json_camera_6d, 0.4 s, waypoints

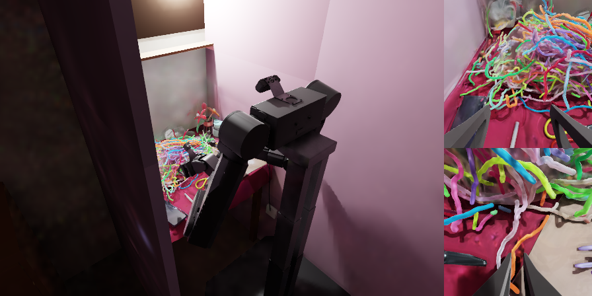R -27 81 1508, -54 58 62, 32 -53 78, 14. L -171 87 1242, -68 16 72, 61 -43 67, 69. Camera 944, 0 -83 -56
{"right": {"position": [-0.027, 0.081, 1.508], "rotation": [-0.779, -0.619, -0.102, 0.322, -0.535, 0.781], "gripper": 0.014}, "left": {"position": [-0.171, 0.087, 1.242], "rotation": [-0.417, -0.888, -0.195, 0.607, -0.432, 0.667], "gripper": 0.069}}

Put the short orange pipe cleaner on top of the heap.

{"right": {"position": [-0.027, 0.102, 1.517], "rotation": [-0.790, -0.604, -0.100, 0.313, -0.539, 0.782], "gripper": 0.014}, "left": {"position": [-0.171, 0.087, 1.242], "rotation": [-0.418, -0.887, -0.195, 0.606, -0.432, 0.668], "gripper": 0.070}}
